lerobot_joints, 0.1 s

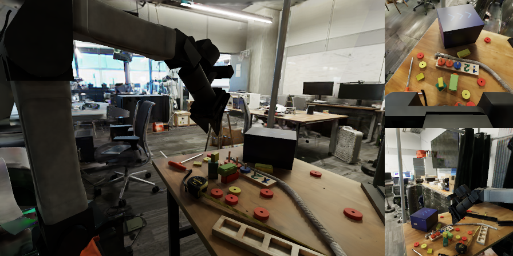R joints 6 89 83 -41 -1 -1, 399 46 185, 69 9 -72, 13 -99 0, 36. Camera -2 -329 316, 64 74 -22, 76 -65 1
{"j1.pos": 6.5, "j2.pos": 88.7, "j3.pos": 83.4, "j4.pos": -40.8, "j5.pos": -0.6, "j6.pos": -0.8, "grip.pos": 48}

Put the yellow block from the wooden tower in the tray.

{"j1.pos": 8.4, "j2.pos": 95.7, "j3.pos": 85.9, "j4.pos": -39.7, "j5.pos": -2.4, "j6.pos": -3.1, "grip.pos": 49}
